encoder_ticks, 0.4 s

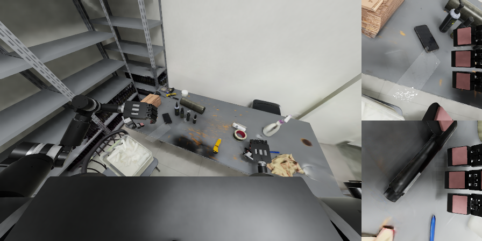R joints 98 -52 -139 -75 -90 59 118, 454 -616 20, 76 42 -50, 49 -87 1, 40, tips -23 93 159, -33 131 159, -39 154 137, -35 171 109. L joints 31 60 122 76 62 74 77, 548 237 272, -59 -42 -69, -72 66 20, 52, tips -23 -98 157, -27 -151 165, -32 -172 141, -32 -191 113. Torso joints 10. Base. Camera 113 -3 867, 61 -1 -79, 0 -100 1
3157,1452,471,1197,1024,2721,3393,40,-23,93,159,-33,131,159,-39,154,137,-35,171,109,2402,2734,3436,2913,2748,2886,2927,52,-23,-98,157,-27,-151,165,-32,-172,141,-32,-191,113,10,0,0,2048

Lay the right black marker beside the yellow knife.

3161,1448,465,1209,1021,2726,3401,39,-23,93,160,-31,131,159,-40,153,136,-35,170,108,2402,2734,3436,2913,2748,2886,2927,52,-23,-99,157,-27,-151,165,-32,-172,141,-32,-190,113,10,0,0,2048
